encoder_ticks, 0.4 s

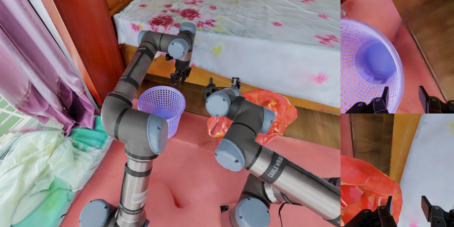R joints -35 -60 -116 -96 30 -15, 458 -295 414, 69 -52 -51, 56 -6 82, 53. L joints -109 -128 -41 -109 93 -64, 631 -39 302, -10 10 -99, 68 -72 -14, 53. Camera -99 6 969, 62 1 -79, 0 -100 -1
1645,1360,725,959,2393,1880,53,807,595,1587,808,3111,1324,53

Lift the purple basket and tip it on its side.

1647,1361,723,963,2390,1867,53,809,595,1580,814,3112,1327,53
